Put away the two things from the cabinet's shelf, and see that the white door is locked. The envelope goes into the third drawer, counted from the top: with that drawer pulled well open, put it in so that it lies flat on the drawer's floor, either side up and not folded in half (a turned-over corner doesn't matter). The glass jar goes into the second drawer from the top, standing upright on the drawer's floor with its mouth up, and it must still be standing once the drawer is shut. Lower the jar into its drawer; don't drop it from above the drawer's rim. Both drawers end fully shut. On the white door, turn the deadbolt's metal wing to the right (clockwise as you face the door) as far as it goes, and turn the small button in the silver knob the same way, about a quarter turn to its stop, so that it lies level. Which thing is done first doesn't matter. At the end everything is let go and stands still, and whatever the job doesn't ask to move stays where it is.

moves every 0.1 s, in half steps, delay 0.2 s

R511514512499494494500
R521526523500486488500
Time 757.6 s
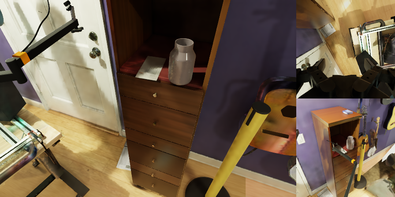C542 R383535417498600502428500431085

R540552545500474478500
R549566556500468471500
R563582572499462466500
R565586576500458464500
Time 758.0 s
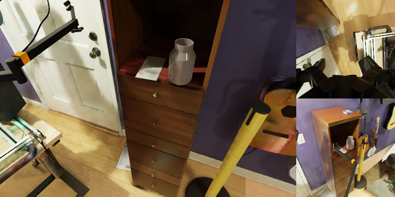C542 R388541422507600502436506424085

R566592581500456464500
R566594581501454462500
R566594581501456462500
R566594581498456463500
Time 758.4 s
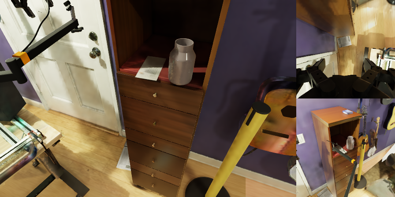C542 R403558437532594507465519408085

R564594582498456463500
R564594582500456464500
R558596583502456463500
R553598584502456463500
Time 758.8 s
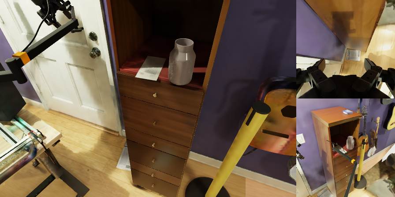C542 R416575452551584518497523403085

R539602587503454462500
R530602589506454461500
R513606590509454461477
R503608590511456462477
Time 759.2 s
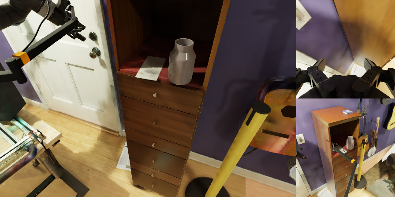C542 R424590465562570534527522406085

R487608589514458464479
R477606590517458466493
R460604586519458467500
R450602584521460468500
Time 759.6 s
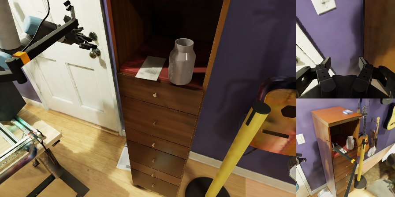C542 R425609482565550557556518419062

R440600581522462469500
R434598579523464472500
R433596578523464472500
R431596577524464475500
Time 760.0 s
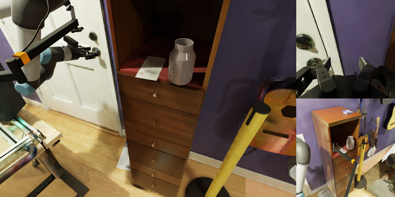C542 R417627497557528578578512439062

R434590572522464476500
R437584567520468477500
R452564552516476482500
R462550540512482489500
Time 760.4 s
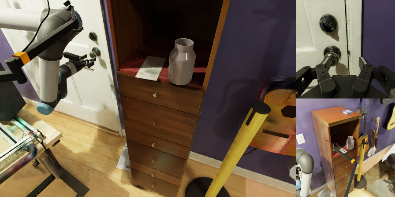C542 R405644510540507591591505459062

R478524519505490496500
R487512508
R494502501
hold
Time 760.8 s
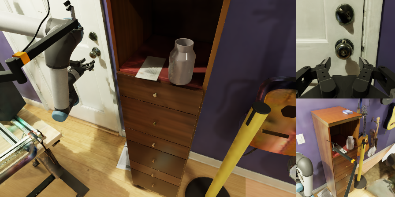C542 R399652517531498595595499469062

hold
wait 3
R502496511502500501460
R505490522500500500460
R508486529500500500462
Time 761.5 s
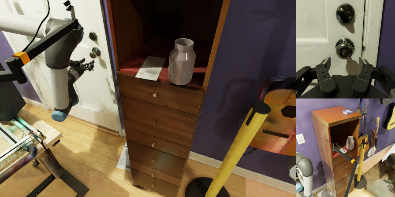C542 R399652517531498595595500469061

R510486528500500500476
R511490524501500498491
R511494519
R510496511499500497487
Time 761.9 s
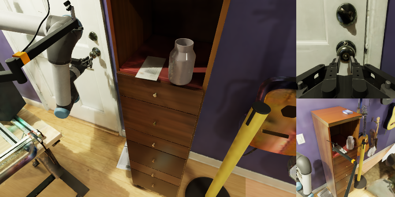C542 R400651522531498595595501469022

R508496505500500500487
R506494502503500509488
R504494501507500519500
R504494501512500536500
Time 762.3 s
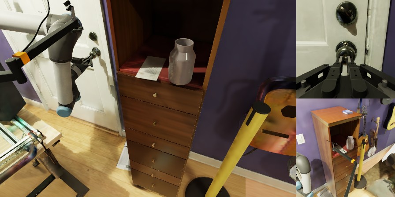C542 R401651524531498595595502469009

R504494501516500549500
R504494501520498561500
R503494499522498565500
R503496499523498567500
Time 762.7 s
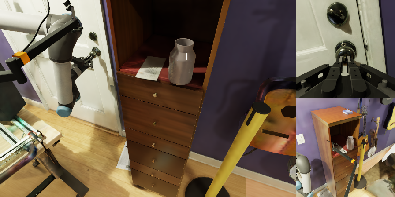C542 R401651524531499595590533471009

R504496501523500567500
R504496501522500569500
R503496499522500569500
R503496499523498567500
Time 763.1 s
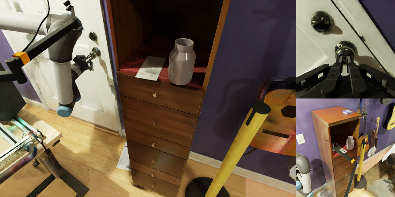C542 R401650524531498595570568479009

R504496501523498567500
R506496499523498567500
R504498498522500569500
R503498499521500564500
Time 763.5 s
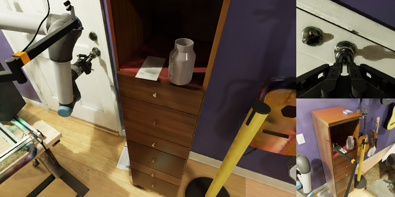C542 R401650524530498595528596493009

R503498499518500560500
R503498499515500546500
R503498499512500536500
R503498499506500516500
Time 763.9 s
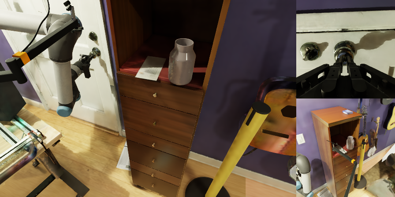C542 R401650524531499595490599505009

R503498499503500507500
hold
hold
hold
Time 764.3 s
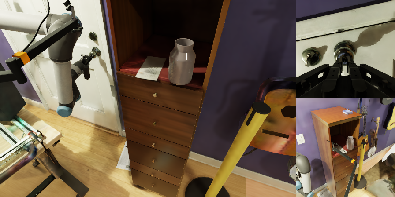C542 R401650524531498595482598508009

hold
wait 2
R497496486497500491521
R493494474495500482521
R492464468499502497520
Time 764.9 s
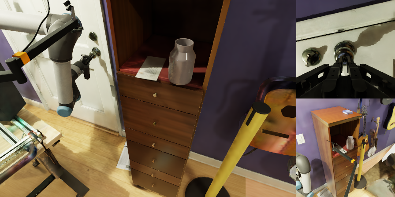C542 R401650524531498595482598508010

R491434473505502518508
R496400495514504548500
R502390516520506561500
R510392540521508564500
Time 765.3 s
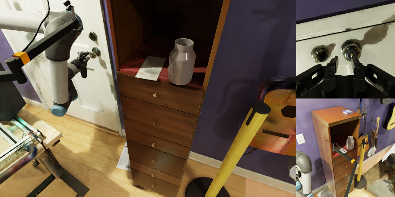C542 R399642519532498595479597509030

R514406548518506557500
R519442558510504533500
R521470559505502515500
R518492550
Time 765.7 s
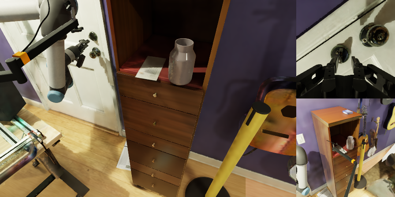C542 R401624525536500593446582521030

R514494538
R509498520
R503498509
hold
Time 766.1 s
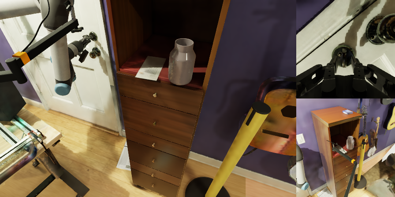C542 R404622534537500593444580522030

hold
hold
R500498500500498500483
R500498500500500500483
R500498500505500510485
